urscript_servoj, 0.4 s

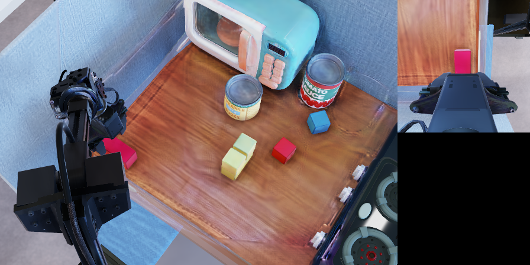R joints 50 17 18 -6 60 142, 211 227 57, 0 -16 -99, -100 -2 0, 38. Camera 6 -122 848, 35 27 -90, 62 -79 0
servoj([0.8766, 0.2983, 0.3145, -0.1003, 1.0508, 2.4739])
rq_move(70)

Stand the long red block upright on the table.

servoj([0.8865, 0.3049, 0.3087, -0.1023, 1.0494, 2.4839])
rq_move(67)
